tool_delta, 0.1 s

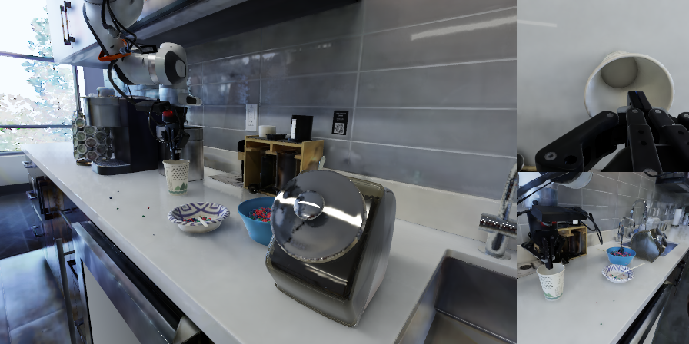R -273 153 875, 0 100 -1, -78 0 63, 4. Camera 280, 1 22 98, 100 -3 0

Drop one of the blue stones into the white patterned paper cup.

R502497522499499500498
